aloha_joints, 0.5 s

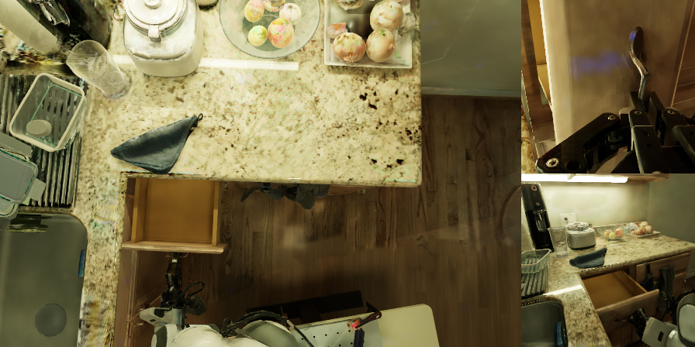R joints 33 48 31 -121 -114 102 66, 418 424 -123, 89 -10 -44, -44 5 -90, 10. Camera 511 139 1044, 11 -3 -99, -16 -99 1
[0.577, 0.840, 0.535, -2.104, -1.989, 1.783, 1.148, 0.11]

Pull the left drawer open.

[0.635, 0.831, 0.593, -2.149, -1.902, 1.725, 1.171, 0.04]
